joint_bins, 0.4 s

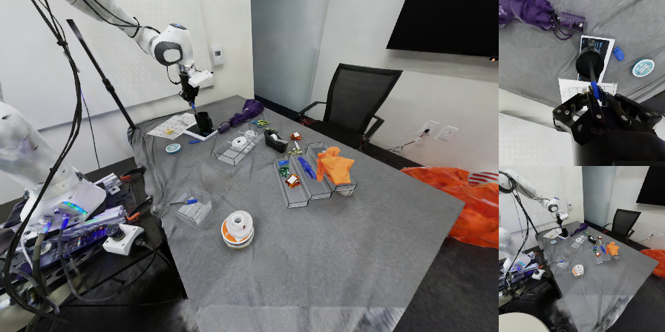R joints 28 24 -4 -109 22 135 -107, 565 305 188, -4 24 -97, -91 -41 -6, 17. Camera 314 -653 535, 39 62 -67, 82 -58 -6

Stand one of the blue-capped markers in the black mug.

128 128 128 128 128 128 128 0
